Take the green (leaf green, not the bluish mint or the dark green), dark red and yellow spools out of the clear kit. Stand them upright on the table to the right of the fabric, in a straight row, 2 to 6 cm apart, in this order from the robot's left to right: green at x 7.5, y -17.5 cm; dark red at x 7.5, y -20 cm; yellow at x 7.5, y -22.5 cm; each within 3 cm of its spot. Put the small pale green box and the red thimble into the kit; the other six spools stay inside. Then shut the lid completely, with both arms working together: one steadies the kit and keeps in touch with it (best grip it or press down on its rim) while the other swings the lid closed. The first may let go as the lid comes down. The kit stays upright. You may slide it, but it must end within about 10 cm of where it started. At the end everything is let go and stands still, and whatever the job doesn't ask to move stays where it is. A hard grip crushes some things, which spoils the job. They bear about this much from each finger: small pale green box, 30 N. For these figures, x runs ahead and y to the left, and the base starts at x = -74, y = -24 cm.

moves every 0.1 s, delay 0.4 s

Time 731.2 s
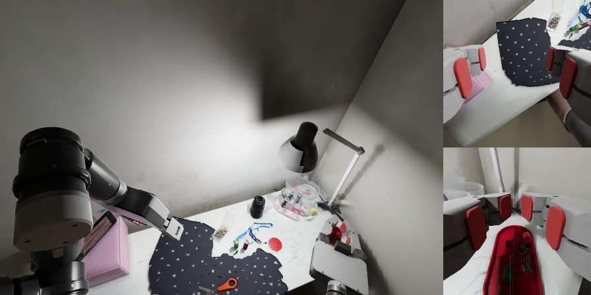C547 R611692337547529583587500451019e575621208 L455651314508598520593500463105e429604274 E500547

hold
hold
hold
hold
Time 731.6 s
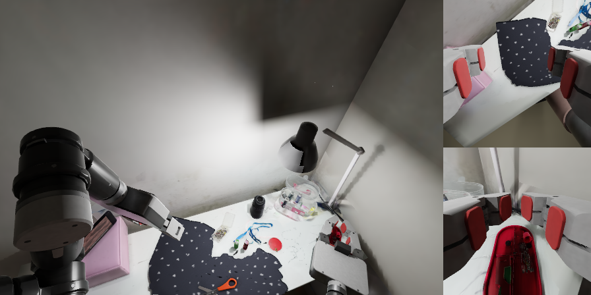C547 R611692337547529583587500451019e575621208 L455651314508598520593500463105e429604274 E500547

hold
hold
hold
hold
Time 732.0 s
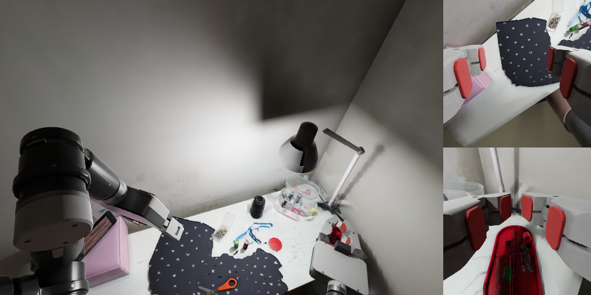C547 R611692337547529583587500451019e575621208 L455651314508598520593500463104e429604274 E500547

hold
hold
hold
hold
